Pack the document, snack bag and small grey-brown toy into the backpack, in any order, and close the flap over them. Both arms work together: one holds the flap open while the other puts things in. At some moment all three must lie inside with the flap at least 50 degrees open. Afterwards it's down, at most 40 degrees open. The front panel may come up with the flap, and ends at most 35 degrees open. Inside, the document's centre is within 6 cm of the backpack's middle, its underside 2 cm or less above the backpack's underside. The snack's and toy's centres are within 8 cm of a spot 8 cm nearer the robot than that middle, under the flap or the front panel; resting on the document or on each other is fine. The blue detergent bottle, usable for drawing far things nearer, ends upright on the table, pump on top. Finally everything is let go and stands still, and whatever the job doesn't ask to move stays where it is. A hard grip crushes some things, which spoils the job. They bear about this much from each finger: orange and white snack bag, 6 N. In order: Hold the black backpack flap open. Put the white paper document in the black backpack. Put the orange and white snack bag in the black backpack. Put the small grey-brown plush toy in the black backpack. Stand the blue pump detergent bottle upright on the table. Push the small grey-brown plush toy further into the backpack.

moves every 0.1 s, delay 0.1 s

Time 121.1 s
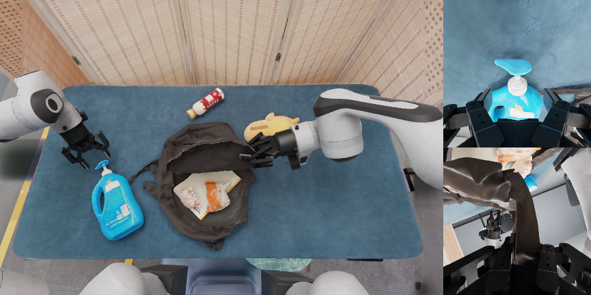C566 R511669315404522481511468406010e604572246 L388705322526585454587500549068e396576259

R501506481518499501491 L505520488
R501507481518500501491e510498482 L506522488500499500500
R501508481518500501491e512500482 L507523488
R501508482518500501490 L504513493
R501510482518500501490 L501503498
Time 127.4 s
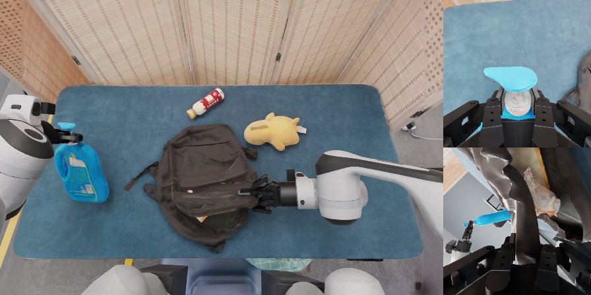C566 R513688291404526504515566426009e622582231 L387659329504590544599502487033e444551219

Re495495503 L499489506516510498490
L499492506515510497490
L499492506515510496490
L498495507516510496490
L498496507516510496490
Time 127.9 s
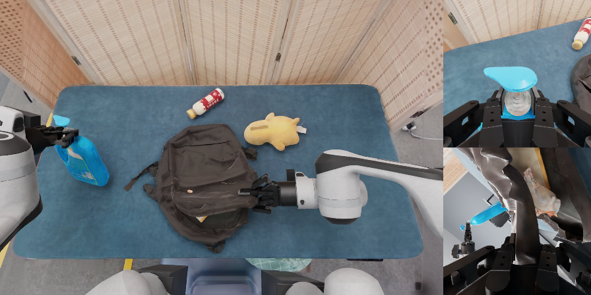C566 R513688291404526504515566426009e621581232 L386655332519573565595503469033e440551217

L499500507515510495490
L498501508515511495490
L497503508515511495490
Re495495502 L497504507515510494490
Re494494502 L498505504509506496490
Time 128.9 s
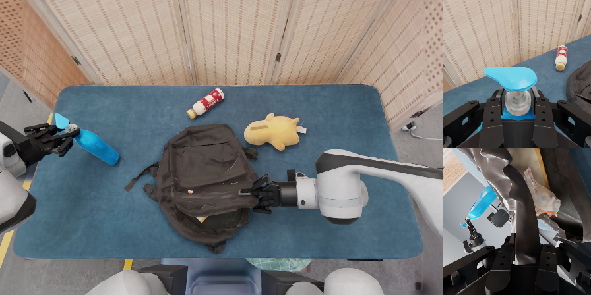C566 R513688291404526504515566426009e620579232 L386659336541549577587506451033e427552226

hold
hold
hold
L500500500501500500535
L500500500501500500535
L500500500501500499535
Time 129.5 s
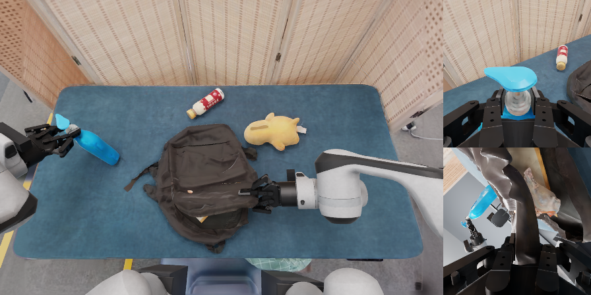C566 R513688291404526504515566426009e620579232 L385659336540548578587506451041e427552227

L500500500500500500528
L500500500500500500519
L501500500500500500510
hold
hold
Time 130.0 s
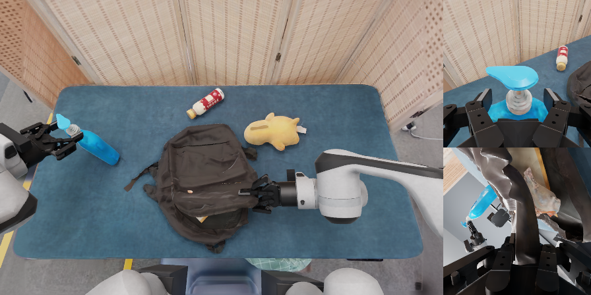C566 R513688291404526504515566426009e620579232 L385659336541548578587506451069e427552227

hold
hold
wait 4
R499491506492501501491 L493493489
R498482512485502502491 L487486477
R499483510489501501491 L489486478
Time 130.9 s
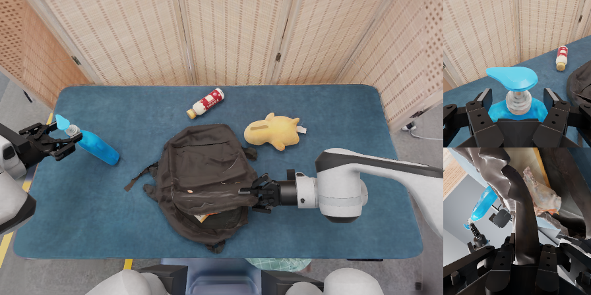C566 R513685293403525503513557419009e618578232 L383657332540548578587506451068e428552224

R499485510488500500491 L493489477499501501500
R500486510483501500491 L494492476497502502500
R500488509489500500491 L492492480
R500489509489500499491 L502498478495503503500
R501489510483501500491 L512509476490506507500
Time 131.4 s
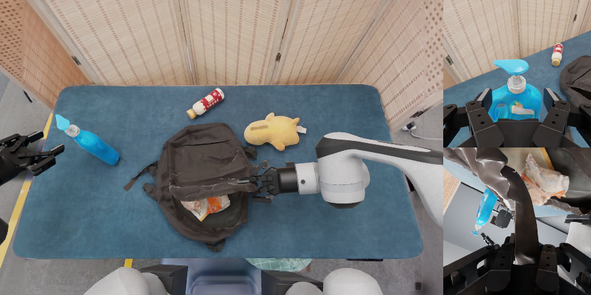C566 R512679298404526498512537408009e610571234 L380653321541552575586507449068e434551215

R501485515481500499491 L516512473488506510500
R500485517481499499491 L518512474488506510500
R500488516481500499491 L521519477486507510500
R501490515481500499491 L519519478486507510500
R501491516481500499491 L519515478488506510500
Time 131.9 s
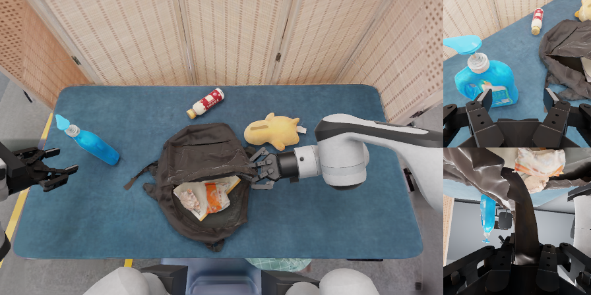C566 R511672306404526490511503401009e604569238 L390661309537575555577508436068e444552208

R501491517481500499491e501506512 L521516477488506510500
R501493517481500499491e504509514 L523516480488505510500
R501493517480500499491 L524515483488505509500
R501495517480500499491 L525515485489505508500
R501494517481500500491 L526515486490504508500
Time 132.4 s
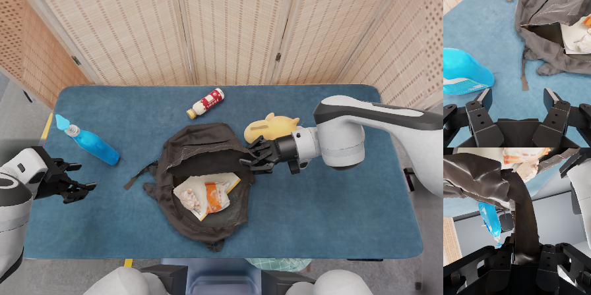C566 R511668315404523482510466406009e604572245 L403669299529590534568506427068e455554202

R501497517481500500491 L527514489491504508500
R501498517481500500491 L529513490491504507500
R501498510489500500491 L529512492492503506500
R502499503 L528512493493503506500
R503500498 L529513493493503506500
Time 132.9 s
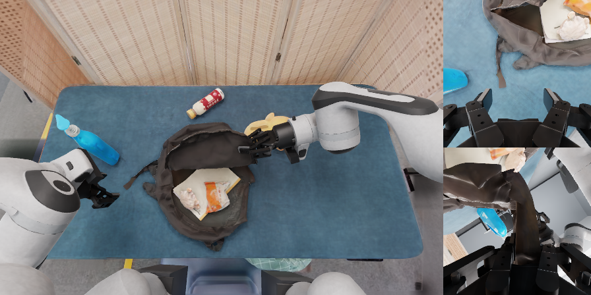C566 R510667321404518478509445417009e604576252 L419676294520596518562502422068e463558197

R503499499 L530513494492503506500
R503499499 L529512494492503506500
R503499499 L529512494492503506500
R502499499 L530512494492503506500
L530512494492503506500
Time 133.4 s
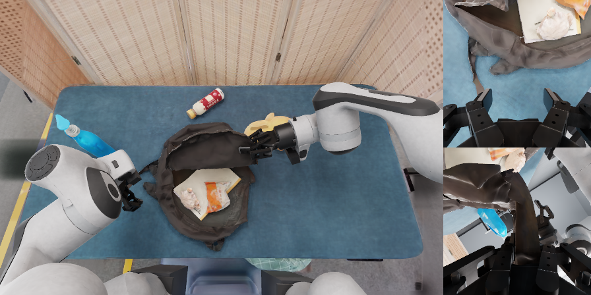C566 R511667321404518478509445417009e604576251 L434683290510599503557497418068e466559194

L530512495492503505500
L530512495492503505500
L517507498496502503500
L516506498496502503500
L515507497496502503500
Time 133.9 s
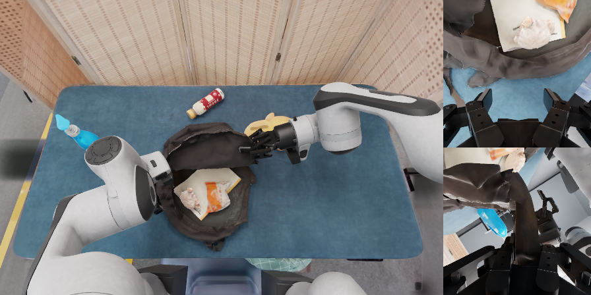C566 R511667321404518478509445417009e604576251 L446687288502600492554492416068e466559197

L521509497495502504500
L512504500497501502500
L507503499497501501500
L507503499497501501500e505501506
L511504499497502502500e505501506
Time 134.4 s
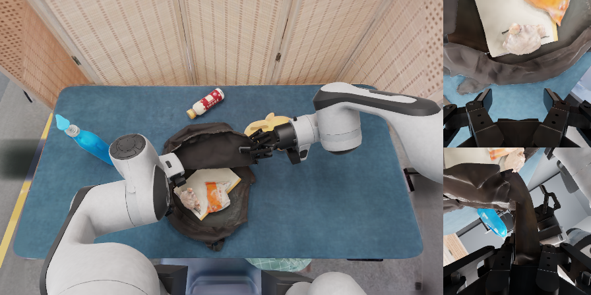C566 R511667321404518478509445417009e604576251 L453690286498599486552489415068e466558199

L509503500
L507503499498500501500
L507503499
L508503500498501501500
L506502500
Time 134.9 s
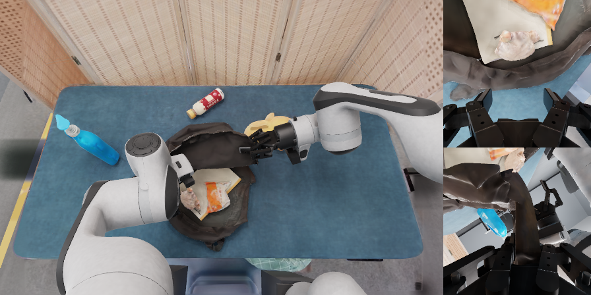C566 R511667321404518478509445417009e604576251 L457692286495599483551488415068e467558201

L504502500
hold
hold
hold
L502509502499501500460
L503519502500501500460
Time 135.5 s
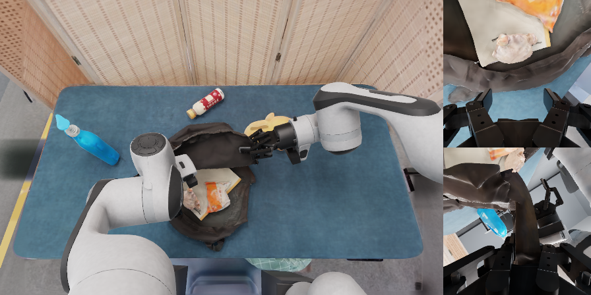C566 R511667321404518478509445417009e604576251 L458694286495598483551488415060e465557207

L503525503500500500460
L502524503501500500460
L503522503501500501460
L504522502501500500463
L509513503502500500472
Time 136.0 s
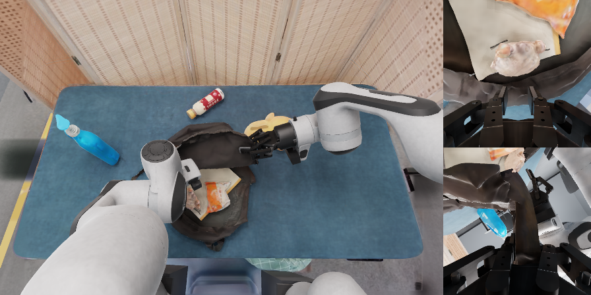C566 R511667321404518478509445417009e604576251 L460705287494599484551489415019e461555219

L513504506503500499482
L517496506505501500491
L518495505505500500500
L516496505505500499500
L515497505505500498500
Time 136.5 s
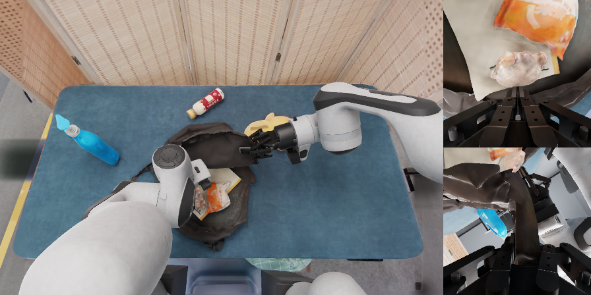C566 R511667321404518478509445417009e604576251 L468705290496600491550495414001e460554221

L515493505505500498499
L514490502504500498499
L497479497499500501499
L481471490494500502499
L479475492494500502499
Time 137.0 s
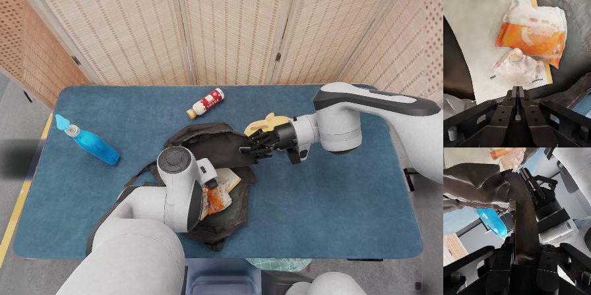C566 R511667321404518478509445417009e604576251 L469697290496600493551495414001e463555212

L488488494496501501499
L492498496497501500499
L491497498497500500499
L493496498
L494495498498500501499e507504493
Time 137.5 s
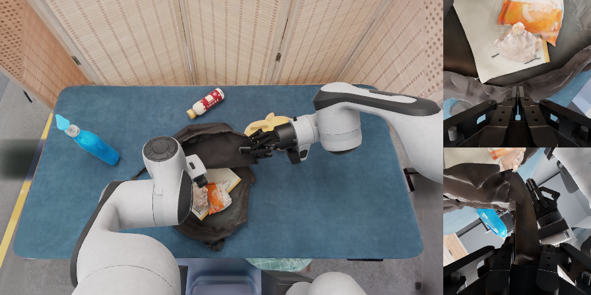C566 R511667321404518478509445417009e604576251 L464694287495599487551491414001e466557203

L494495498e508505492
L494495497498501501499
L497498498
L498499499
hold
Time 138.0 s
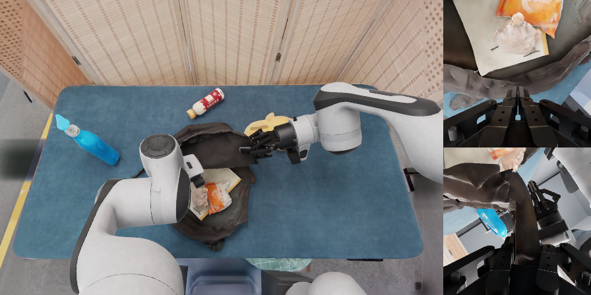C566 R511667321404518478509445417009e604576251 L462693287494599485551490414001e467558201

hold
hold
L487497500500500499540
L474495500500501498540
L465495499500502497540
L468496499500502498540
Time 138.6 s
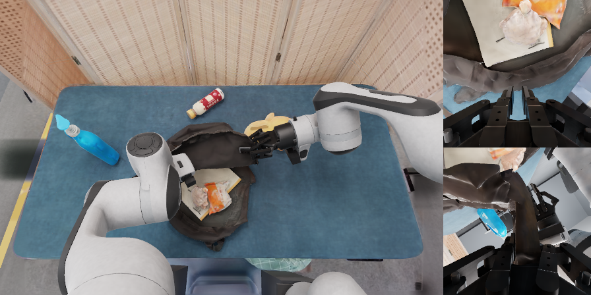C566 R511667321404518478509445417009e604576251 L453691287497599485549489414022e467558201

L470496500500501498540
L470495500500501498540
R500502494508499500491 L469496499499502498540
R501503487515498500491 L469496499500502498537
R502504482518499500491 L470495500500502498528
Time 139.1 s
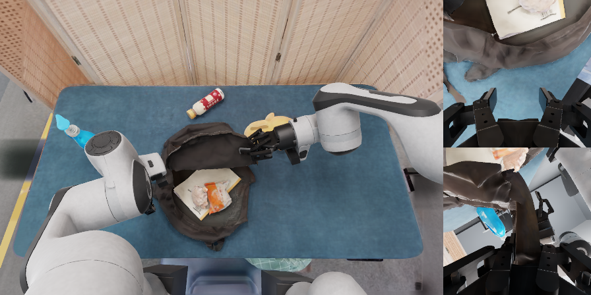C566 R511668319404520478511455411009e604575249 L437689287500599485546487412065e466557204

R502504482518500500491 L469496499500502497520
R502505483517500500491 L469496499499501498511
R501506483517500500491e506495483 L470496500499501497500
R502507484517500501491e509498484 L471496501500502498500
R502508483518500501491 L470496501500502498500
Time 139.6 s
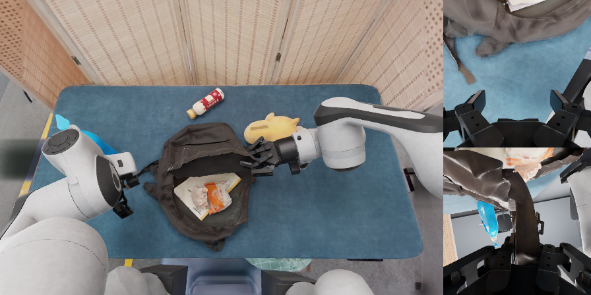C566 R511670310404525485512487402009e605571241 L421686286504599485543485411085e464556208

R501509484518500501491 L483498500
R500508485517500501491 L495500501
R501509485517500501491 L504501501
R501511485518500501491
R501512485518500502491e521513489
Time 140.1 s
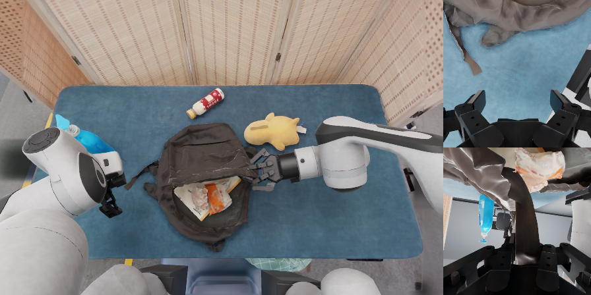C566 R512675302404527492513520403009e610572235 L417686286504599485542485411085e462555211

R501512486517500502491e523516490
R501513487517500502491
R502514486517499501491
R502514487516499501491
R501512490513500501491
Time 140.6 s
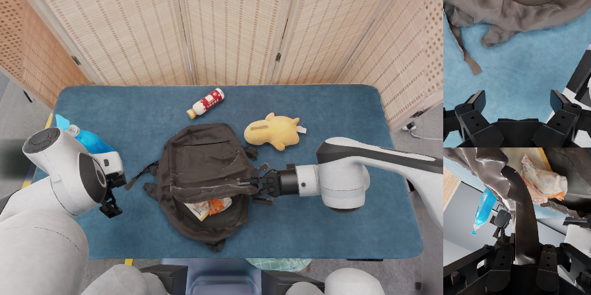C566 R513682295403526500514550414009e619578231 L417686286504599485542484411085e462555211

R501510493511500501491
R501506496506500500491
R501505497504500500491
R501505496506500500491
R501507495507500501491
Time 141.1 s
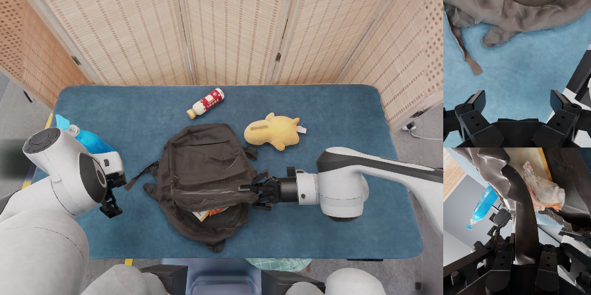C566 R513685293403525503513561422009e624584229 L417686286504599485542485411085e462555211

R501507496506500501491 Le506502502
R501507496506500501491 Le506502502
R500506497505500500491
R500503498
hold
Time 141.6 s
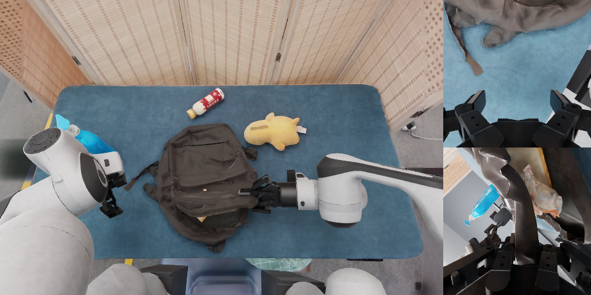C566 R513688291403524506513568428009e627588229 L417686286504599485542485411085e463555212

hold
hold
R501501500500500500540
R501501500500500500540
R501501500500500500540
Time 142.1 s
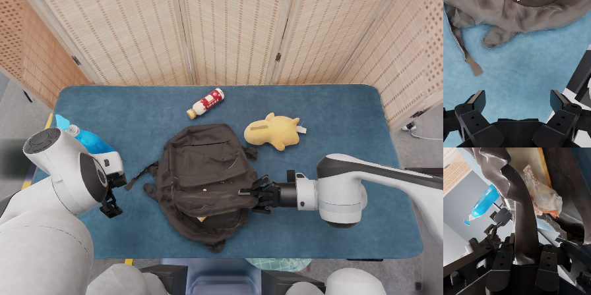C566 R513688291403524506513568428020e627588229 L417686286504599485542485411085e463555211

R501501500500500500540
R500500500500500500531
R500500500500500500521
R500500500500500500512
hold
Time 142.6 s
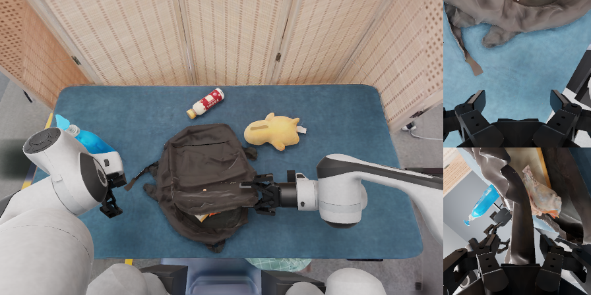C566 R513688291403524506513568428060e627587228 L417686286504599485542485411085e463555212

hold
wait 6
R512497499
R523494499
R531491498
R528489497
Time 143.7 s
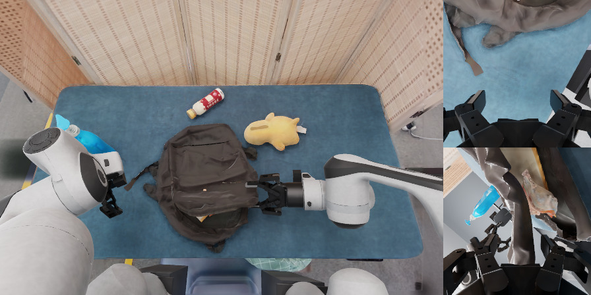C566 R521686291403524506512568428060e624582222 L417686286504599485542485411085e463555212

R521477497
R517463498
R513454498
R510454497
R505472499
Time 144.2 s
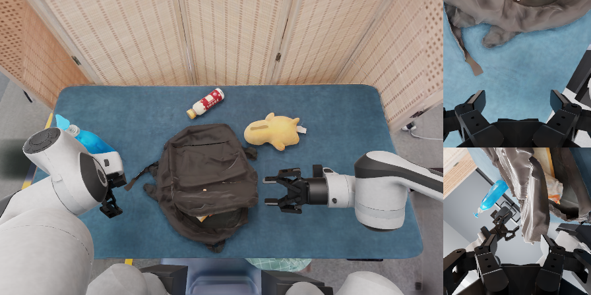C566 R530668290403524505513568428060e615571208 L417686286504599485542485411085e463555212

R501492499
R498504499
R498502501
hold
hold
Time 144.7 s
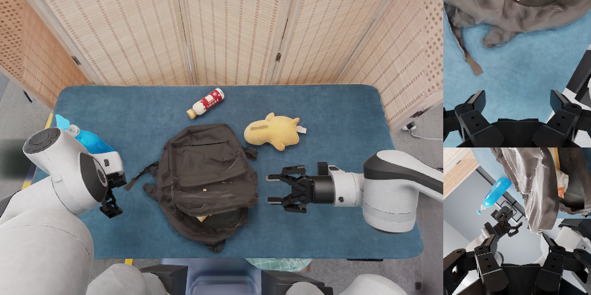C566 R530666290403524505513568428060e613569202 L417686286504599485542485411085e463555212

hold
hold
hold
hold
hold
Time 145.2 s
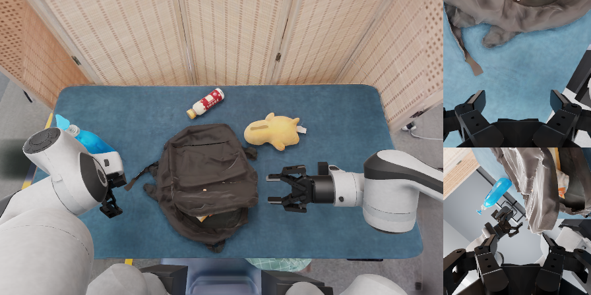C566 R530666290403524506513568428060e613569202 L417686286504599485542485411085e463555212

hold
hold
hold
hold
hold
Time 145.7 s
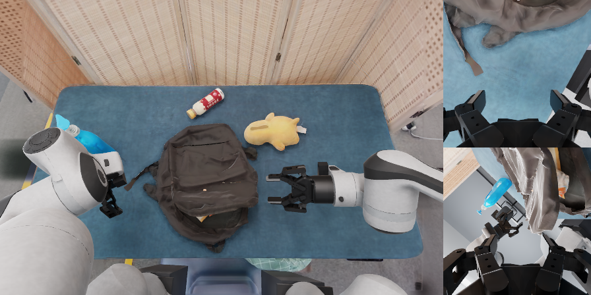C566 R530666290403524506513568428060e613569202 L417686286504599485542485411085e463555212

hold
hold
hold
hold
hold
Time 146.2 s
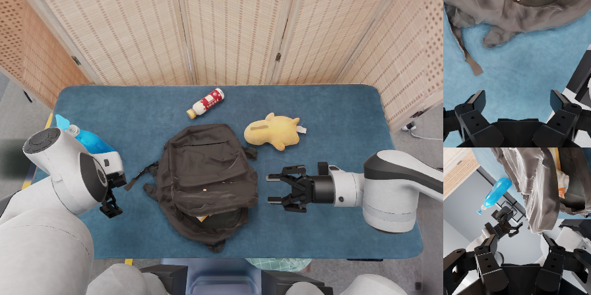C566 R530666290403524506513568428060e613569202 L417686286504599485542485411085e463555212

done
